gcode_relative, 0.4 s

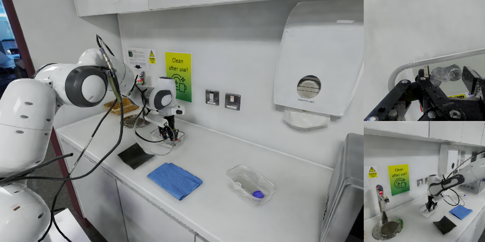R 653 161 17, -2 0 -100, 0 100 0, 51. Camera 46 -538 574, 65 63 -43, 69 -72 -2

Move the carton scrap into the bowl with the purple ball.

G91 G1 X-0.2 Y0.0 Z-0.1 A-0.2 B-0.2 C0.2 S45.4
